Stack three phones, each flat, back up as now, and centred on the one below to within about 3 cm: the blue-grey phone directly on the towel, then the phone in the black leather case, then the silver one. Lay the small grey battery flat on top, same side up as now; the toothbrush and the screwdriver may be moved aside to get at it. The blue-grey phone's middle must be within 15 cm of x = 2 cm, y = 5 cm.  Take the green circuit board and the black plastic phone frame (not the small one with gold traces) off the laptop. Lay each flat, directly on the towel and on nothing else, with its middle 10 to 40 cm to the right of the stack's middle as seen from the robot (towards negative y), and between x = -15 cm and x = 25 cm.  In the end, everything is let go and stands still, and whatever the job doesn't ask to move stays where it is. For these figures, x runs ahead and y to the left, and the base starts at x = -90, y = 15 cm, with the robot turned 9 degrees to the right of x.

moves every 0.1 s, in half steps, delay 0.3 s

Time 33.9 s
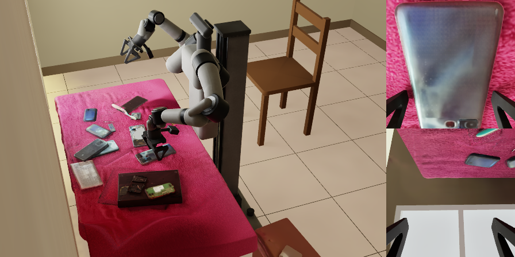C535 R423773783433571476533499406089e513779811 L469826664499600500549500413089e529731613

L500466500
L497444497
L498432495
L479434495496494501500
L459442496496492501500e484466509
L421462502497486501500e447492507
L393478503497480501500
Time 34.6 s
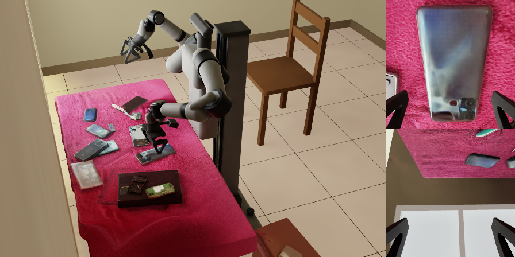C535 R423773783433571476533499406089e513779811 L468816665500600501549501413089e529727614

L375488511498476499500
L373490517501476498500
L368492519500476500500
L368492519500476500500
L374492521501478498500
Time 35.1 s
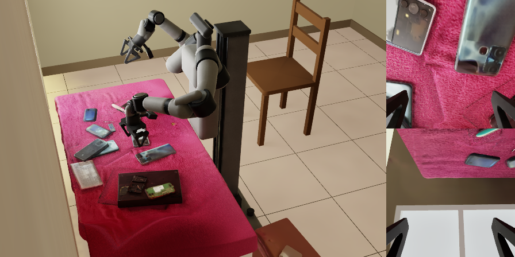C535 R423773783433571476533499406089e513779811 L444808665499600500563500422089e515729616

L380492521501478498500
L398494519501482498500
L416496517501486498500
L441508511498490499500
L459518507498492499500e463496538
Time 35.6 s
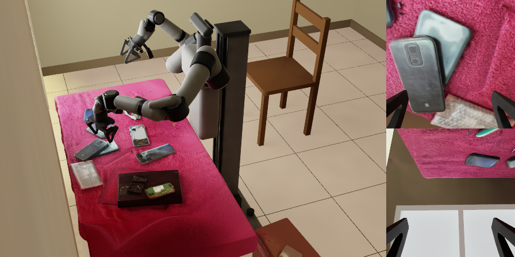C535 R423773783433571476533499406089e513779811 L411806668499600501578501438089e493739625

L479542505e475500527
L489554502
L498550506
L506546502
L503524499
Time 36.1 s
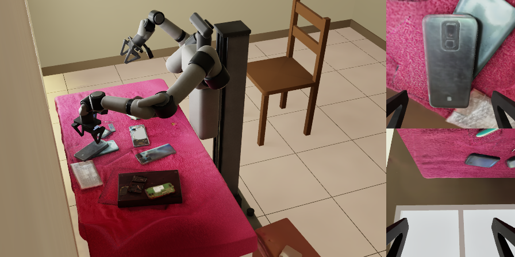C535 R423773783433571476533499406089e513779811 L399809669500600501584501445089e482741634

L501508498
hold
hold
hold
hold
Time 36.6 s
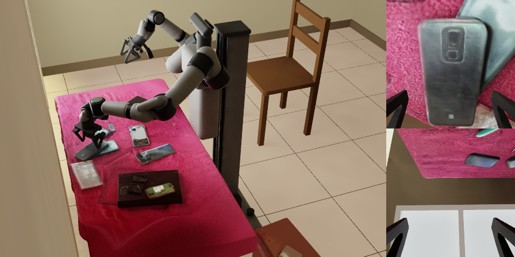C535 R423773783433571476533499406089e513779811 L399817670500600502583501445089e481745636

hold
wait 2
L499508496
L498516493
L500522494
L503524499
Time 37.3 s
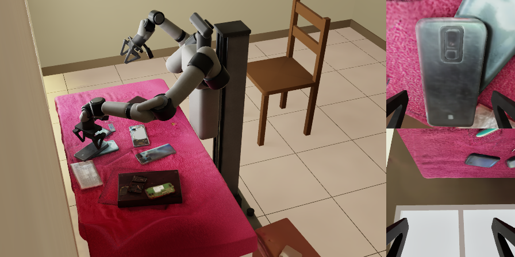C535 R423773783433571476533499406089e513779811 L399818670500600501583501444089e481746636

L501522503
L501524503
L502516501
L504506501
L502500501498500499460
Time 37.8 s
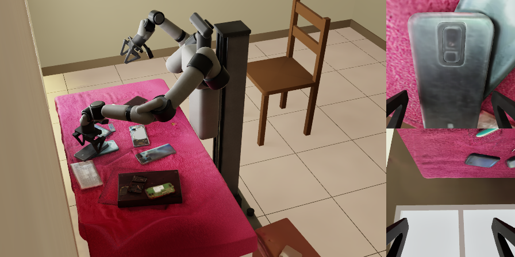C535 R423773783433571476533499406089e513779811 L398822669499600500583501444089e481747636

L500498500498500499460
L500498500500500500460
L502498501501500498460
L502498501501500498460
L500496500500500500460
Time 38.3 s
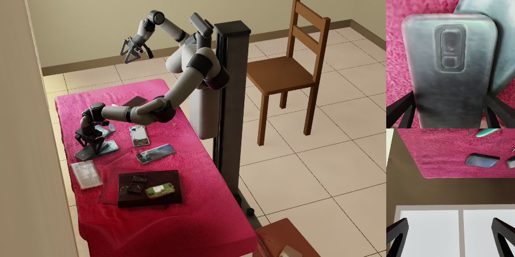C535 R423773783433571476533499406089e513779811 L398824669499600500583500444070e481748637

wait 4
L500482500
L500466500
L502442501
L502428494
L524436492499504502490
L546448489499508502490
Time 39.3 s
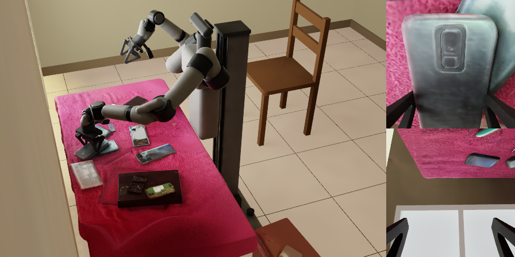C535 R423773783433571476533499406089e513779811 L399821670500600500582500443070e481747636

L586472484498514499490
L615492479498518499490e577446444
L633498479500522500490e592444443
L634492475499522502490
L633488477499524502490
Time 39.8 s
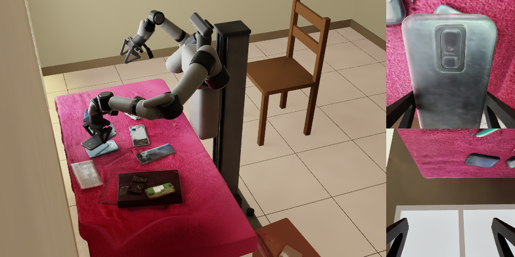C535 R423773783433571476533499406089e513779811 L412811670500600500577500436070e490738628

L635490478497524501490
L627492477499522502490
L615492479499520504490
L593496482499516504490e583468493
L576498489499514502490
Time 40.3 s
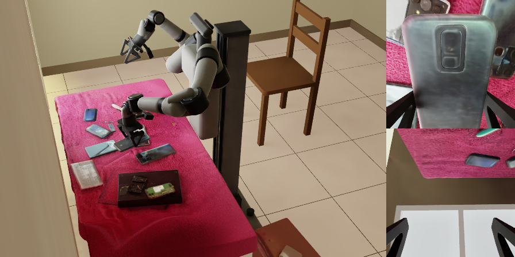C535 R423773783433571476533499406089e513779811 L447812667501600500560499420070e513726618

L549512492501510503490
L538524494
L518528498
L510528501
L501516503
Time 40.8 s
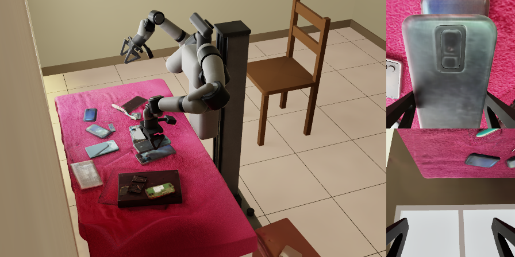C535 R423773783433571476533499406089e513779811 L467814664500600499549499413070e529720616

L499506502
hold
hold
hold
hold
